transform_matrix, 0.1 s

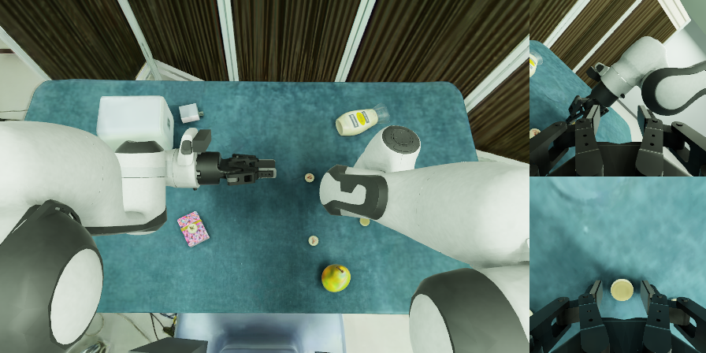R 504 -220 20, -1 0 -100, -64 -76 0, 44. L 485 22 208, 9 -100 0, -70 -7 71, 44. Camera 204 10 854, 37 3 -93, 9 -100 1
right matrix: 0.764 -0.645 -0.005 0.504 -0.645 -0.764 -0.002 -0.220 -0.003 0.005 -1.000 0.020; gripper: 0.044
left matrix: 0.705 -0.703 0.090 0.485 0.061 -0.067 -0.996 0.022 0.706 0.708 -0.004 0.208; gripper: 0.044

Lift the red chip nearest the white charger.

right matrix: 0.765 -0.645 -0.005 0.505 -0.645 -0.765 -0.002 -0.219 -0.003 0.004 -1.000 0.031
left matrix: 0.706 -0.702 0.091 0.485 0.060 -0.068 -0.996 0.022 0.706 0.709 -0.006 0.208
